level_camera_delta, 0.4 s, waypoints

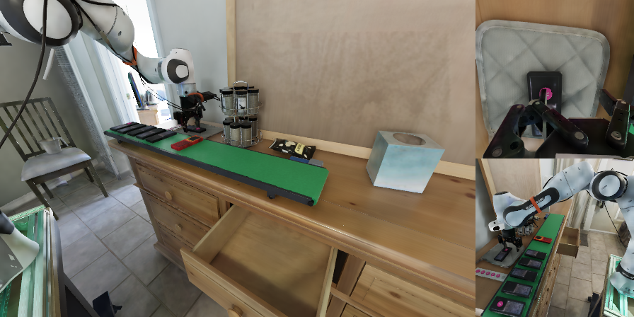R -238 300 892, 0 100 0, -54 0 -84, 80. Camera 335, -2 47 88, 100 4 0

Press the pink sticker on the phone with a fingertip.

R499508498500500500499
